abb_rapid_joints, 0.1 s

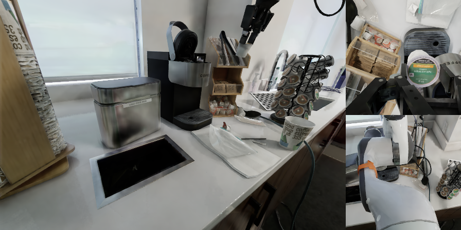R joints -7 -10 2 -110 0 117 -7, 579 -47 372, 28 -1 -96, -2 100 -2, 50. Camera 270 487 329, 74 -53 -42, -57 -82 4
MoveAbsJ [-7.0,-10.1,2.3,-109.8,0.4,116.5,-6.8], vmax, fine, tool0;
g_MoveTo 49.5;

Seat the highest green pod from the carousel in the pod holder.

MoveAbsJ [-5.2,1.1,4.4,-95.1,-0.5,109.0,-4.6], vmax, fine, tool0;
g_MoveTo 9.7;
